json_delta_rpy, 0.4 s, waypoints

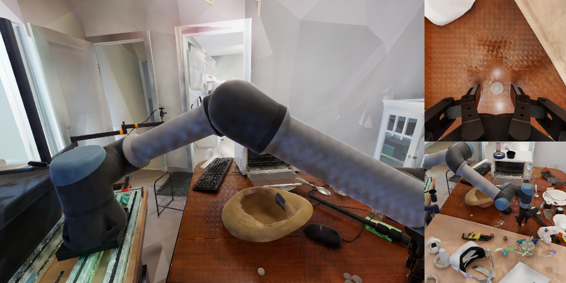R 798 -287 24, 0 0 -100, -86 -50 0, 44. Camera 230 -480 492, 23 93 -27, 97 -26 -5

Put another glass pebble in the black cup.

{"arm": {"position": {"x": -0.3, "y": -2.2, "z": -2.4}, "rotation": {"roll": 0.0, "pitch": 0.0, "yaw": -0.1}}}
